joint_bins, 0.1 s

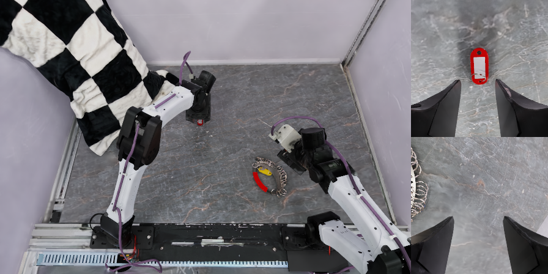R joints 15 52 33 -29 7 -38, 252 -279 111, 68 7 -73, 59 -65 48, 62. L joints -30 133 108 -45 -11 -27, 443 68 29, 39 -1 -92, -1 -100 1, 40. Camera -164 9 963, 49 3 -87, 1 -100 -3

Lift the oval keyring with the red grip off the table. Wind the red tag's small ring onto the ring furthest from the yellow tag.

131 134 134 118 126 122 154 128 128 128 128 128 128 115
